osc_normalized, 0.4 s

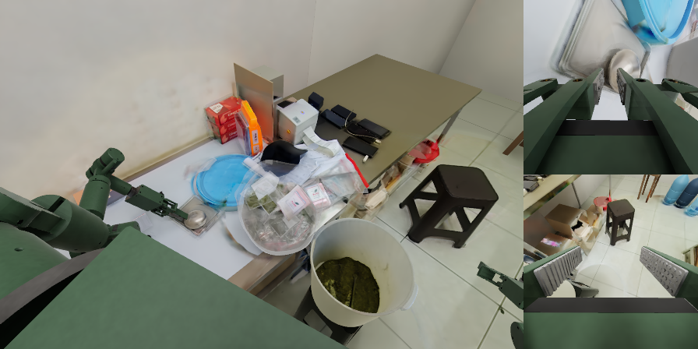R 666 -433 141, 74 -2 -67, -3 -100 0, 85. L 437 600 37, 32 -48 -81, 29 -77 57, 21. Base. Head 26 48. Camera 104 27 888, 59 34 -73, 47 -88 -3

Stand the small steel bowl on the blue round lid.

[0.000, 0.000, 0.000, 0.000, 0.000, 0.000, -1.00, 0.017, -0.027, -0.037, -0.001, -0.002, -0.010, 1.00, 0.000, 0.000, 0.000, 0.000, 0.000]
